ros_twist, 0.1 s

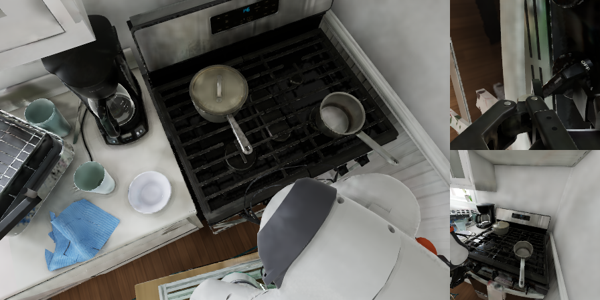R 222 -191 -47, 54 12 -83, 84 5 55, 33. Camera 152 30 894, 33 -11 -94, -24 -97 2

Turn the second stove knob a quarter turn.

twist: {linear: {x: 0.003, y: -0.004, z: -0.004}, angular: {x: -0.25, y: -0.07, z: 0.40}}
gripper: {position: 0.033}
